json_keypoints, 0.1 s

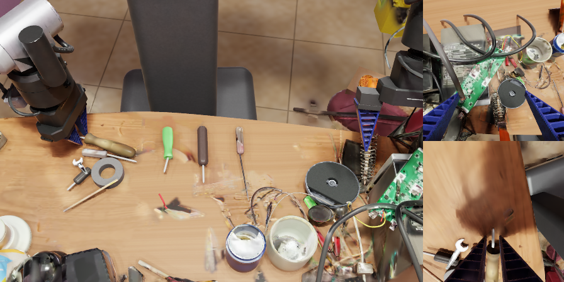R 185 -217 12, 0 0 -100, -95 31 0, 22. L 337 336 197, 53 -8 -84, -15 -99 0, 103. Camera 650 36 753, -52 2 -86, 3 100 0
{"right": {"points": [184.6, -217.7, 132.4, 204.9, -223.7, 12.5, 165.2, -210.9, 12.4]}, "left": {"points": [273.3, 346.3, 298.1, 328.1, 275.4, 197.2, 346.7, 397.4, 197.0]}}

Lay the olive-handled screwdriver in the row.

{"right": {"points": [184.0, -217.8, 135.4, 202.6, -223.2, 15.4, 165.9, -211.4, 15.3]}, "left": {"points": [273.4, 346.4, 298.0, 328.1, 275.4, 197.2, 346.8, 397.4, 196.9]}}
